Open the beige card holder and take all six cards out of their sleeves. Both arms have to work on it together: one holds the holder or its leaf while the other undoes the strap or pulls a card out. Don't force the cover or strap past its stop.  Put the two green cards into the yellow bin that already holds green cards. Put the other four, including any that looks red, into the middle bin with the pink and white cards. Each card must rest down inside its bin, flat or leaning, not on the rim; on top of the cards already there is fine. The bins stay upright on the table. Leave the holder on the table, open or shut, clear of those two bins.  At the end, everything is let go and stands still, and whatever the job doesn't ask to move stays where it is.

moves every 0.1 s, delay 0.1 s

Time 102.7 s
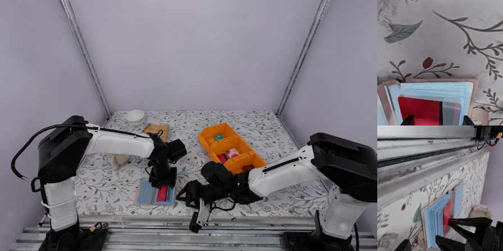C540 R485654320420559506441420504052 L469663339511599498599489495044

R492497504500500498500 L499485500499500474500
R484493508500499495500 L501484500499500474500
R472487515500499492500 L502482499500500474500
R463478520501498491500 L504481499500501474500
R472482516501498492500 L505482498500501479500
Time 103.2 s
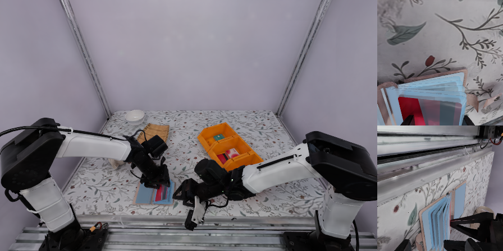C540 R478651323423563505437423504052 L466661340540592497592460497043

R481490513500499490500 L506481498500501478500
R489497511499499488500 L507481498500502477500
R491499510499500490500 L507482498500502480500
R494496508500500494500 L507481498499502477500
R501497505501500497500 L507481497499502475500
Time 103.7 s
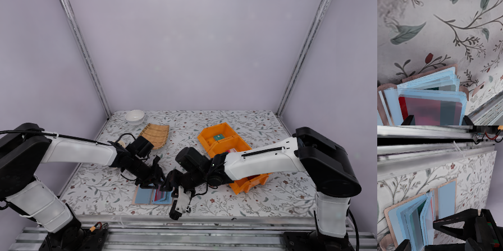C540 R471649326429570503430429504052 L464660340558582496582442499043

R501497504 L508481497500502479500
R499494505 L509483497500502485500
R495497506 L510484497500502491500
R491499506 L510484497500502493500
R488502505 L510484497500502493500
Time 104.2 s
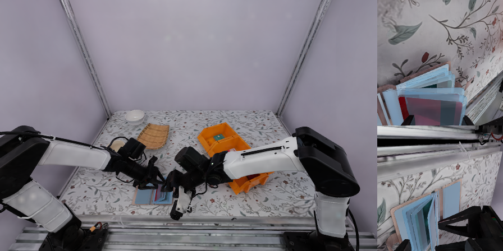C540 R471649326430572502428430504052 L464659340568573497573432499043

R488504504 L510484497500502494500
R489503503 L509485498500502494500
R488500503 L508486499500501495500
R487498504502501503500 L506489501500501496500
R486497504503501503500 L505493502
